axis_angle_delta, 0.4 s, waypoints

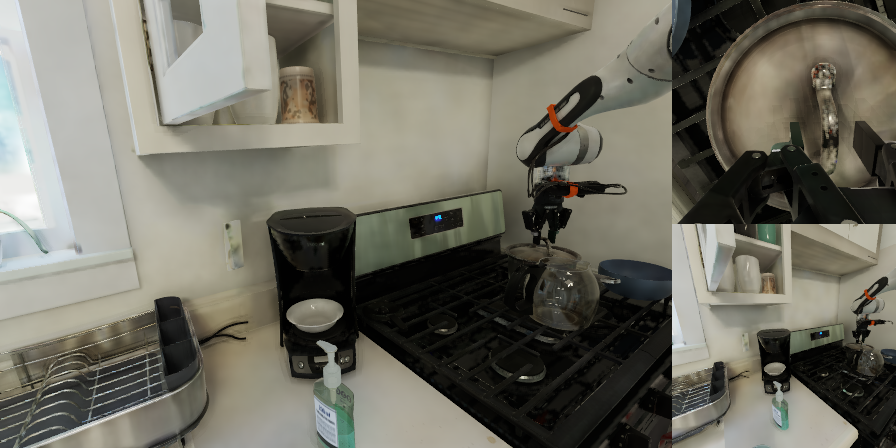R 545 -308 175, 0 0 -100, 41 91 0, 43. Camera 60 682 465, 84 -49 -23, -51 -86 -4

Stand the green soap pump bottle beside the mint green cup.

position: -0.3 1.2 6.4; rotation: -0.15 -0.09 -0.99 0.3; gripper: 8.6
